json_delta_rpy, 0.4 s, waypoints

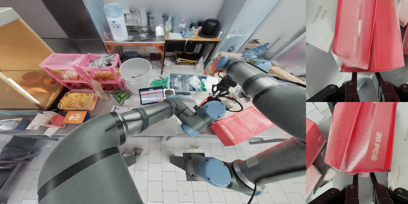R 473 -501 185, -37 30 -88, 63 77 0, 19. L 329 -356 180, 32 -34 -88, -73 -68 -1, 26. Camera 76 1 768, 52 0 -86, 0 -100 0

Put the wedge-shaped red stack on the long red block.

{"right": {"position": {"x": -12.5, "y": -17.9, "z": 45.7}, "rotation": {"roll": 0.3, "pitch": 0.0, "yaw": -9.1}, "grip": 0.22}, "left": {"position": {"x": 15.9, "y": 0.7, "z": 49.0}, "rotation": {"roll": -0.4, "pitch": 0.0, "yaw": -9.1}, "grip": 0.29}}
